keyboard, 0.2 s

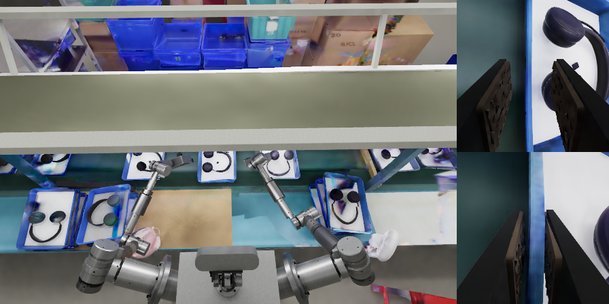R 213 1339 827, 30 70 64, 91 -41 2, 10. L -235 1257 742, 44 73 52, 85 -53 2, 25. Camera 1375, 0 84 54, 100 0 0

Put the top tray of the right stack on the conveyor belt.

R> f5 x10
